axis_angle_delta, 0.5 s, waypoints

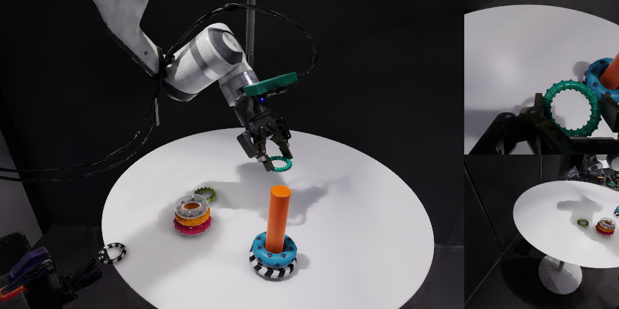R 682 -123 181, 1 -65 -76, -100 1 -3, 64. Camera 178 -487 542, 61 63 -49, 72 -69 0

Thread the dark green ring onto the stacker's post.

position: -9.9 -8.3 5.5; rotation: 0.37 0.88 0.28 2.1; gripper: 2.3
